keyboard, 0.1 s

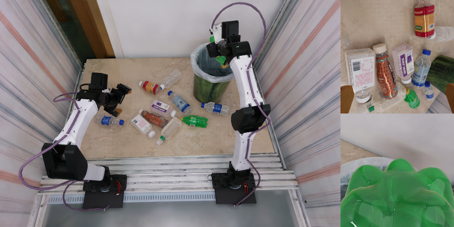R 223 630 720, -4 60 80, 92 -29 27, 56. L -221 773 500, 38 81 45, 48 -58 66, 91. Camera 969, 0 87 49, 100 0 0

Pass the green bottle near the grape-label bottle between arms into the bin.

R> w1 x41 L> a16 f2 s3 k5 q5 j3
